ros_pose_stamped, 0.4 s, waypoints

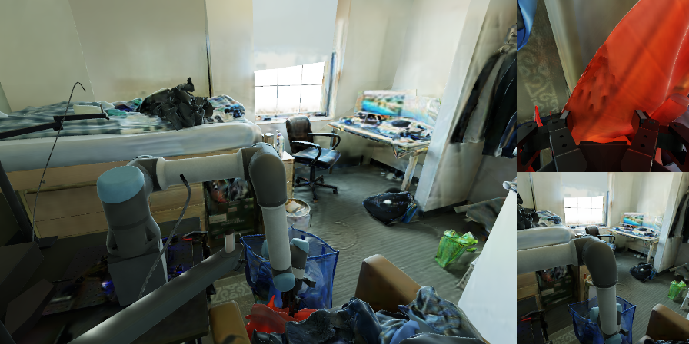R -123 -497 510, -35 37 -86, -91 9 41, 61. Camera -711 -129 1434, 85 -35 -39, -38 -93 0
pose: {position: {x: -0.1231, y: -0.4975, z: 0.5101}, orientation: {x: 0.619, y: -0.739, z: -0.264, w: 0.018}}
gripper: {position: 0.0613}

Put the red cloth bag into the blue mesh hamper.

pose: {position: {x: -0.0980, y: -0.5389, z: 0.6655}, orientation: {x: 0.628, y: -0.752, z: -0.200, w: 0.001}}
gripper: {position: 0.0214}
